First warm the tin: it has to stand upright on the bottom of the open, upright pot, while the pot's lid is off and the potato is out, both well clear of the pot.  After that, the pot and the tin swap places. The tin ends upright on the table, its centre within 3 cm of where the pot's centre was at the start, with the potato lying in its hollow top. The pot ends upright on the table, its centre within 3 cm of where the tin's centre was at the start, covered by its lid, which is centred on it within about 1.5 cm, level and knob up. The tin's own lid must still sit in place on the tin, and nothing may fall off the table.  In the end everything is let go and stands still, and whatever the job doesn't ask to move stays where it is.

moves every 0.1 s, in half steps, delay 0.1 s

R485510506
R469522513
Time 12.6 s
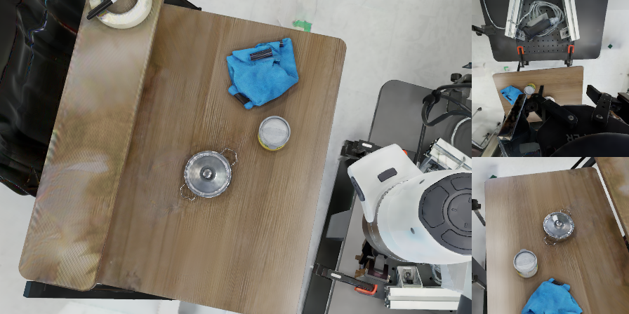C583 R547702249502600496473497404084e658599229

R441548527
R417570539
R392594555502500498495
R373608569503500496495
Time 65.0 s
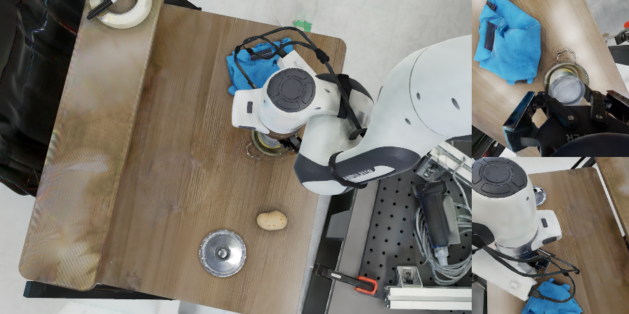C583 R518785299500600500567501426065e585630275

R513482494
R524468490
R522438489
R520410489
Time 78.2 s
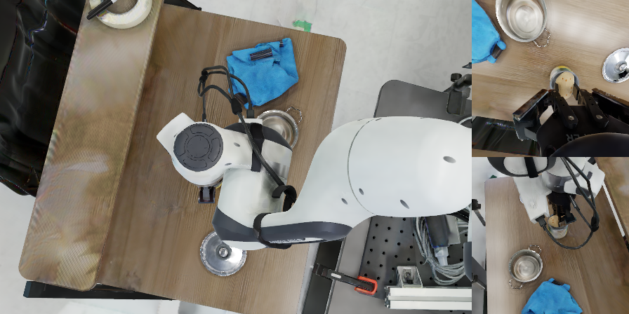C583 R485777277500600500502500400029e572635257

hold
hold
hold
R500498500500500500530
R500498500500500500530
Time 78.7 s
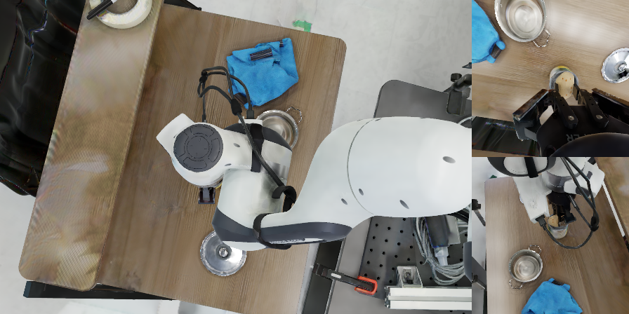C583 R485777277500600500502500400029e572635257

R500498500500500500530
R500500500500500500522
R502500500500500500514
R502500500500500500506
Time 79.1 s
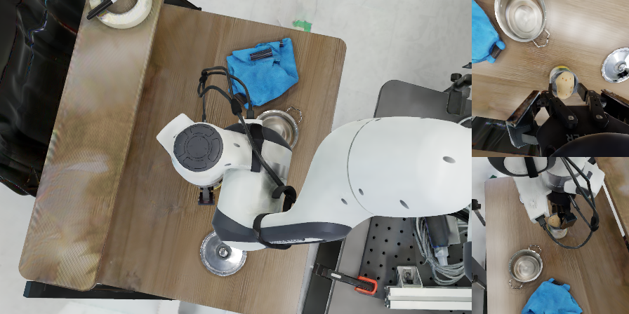C583 R484777277500600500502500400055e572635257

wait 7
R512482498
R523466496
R523442494
R522422491
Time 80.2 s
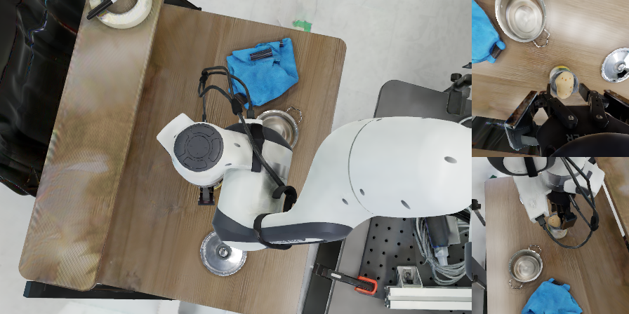C583 R485776277500600500502500400058e573634257

R516422464
R511432435
R519456386
R530474351
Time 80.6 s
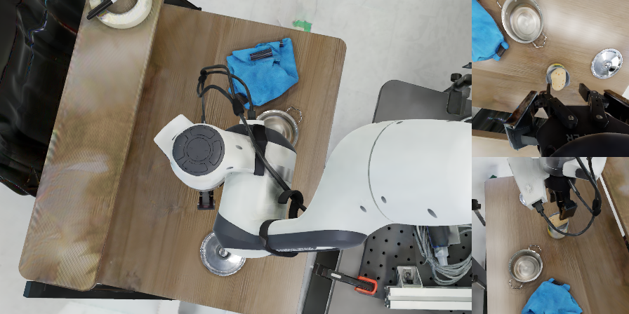C583 R485766272499600500503500400058e576628254

R540494332500504498505
R543504333502504500505
R533530361504506503505
R522552392503506505500
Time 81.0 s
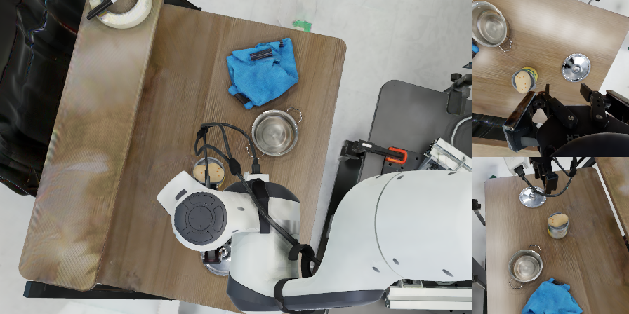C583 R488766251502600499504498400063e577625247

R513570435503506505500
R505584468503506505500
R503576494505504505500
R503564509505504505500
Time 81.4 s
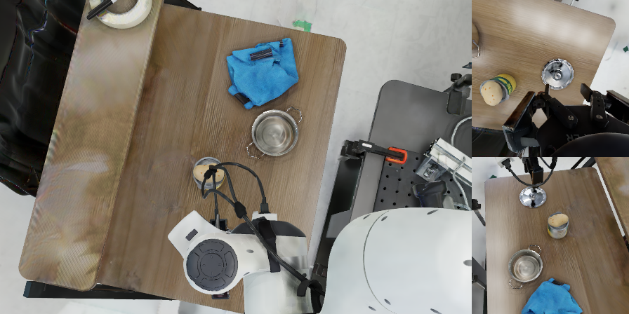C583 R492775234502600498503498400064e574627241

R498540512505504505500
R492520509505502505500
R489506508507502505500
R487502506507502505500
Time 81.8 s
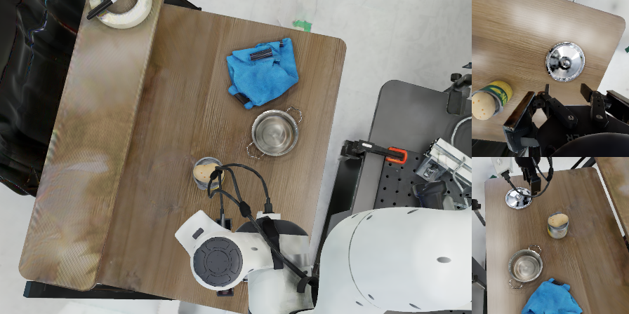C583 R494781235503600497503497400064e572631241

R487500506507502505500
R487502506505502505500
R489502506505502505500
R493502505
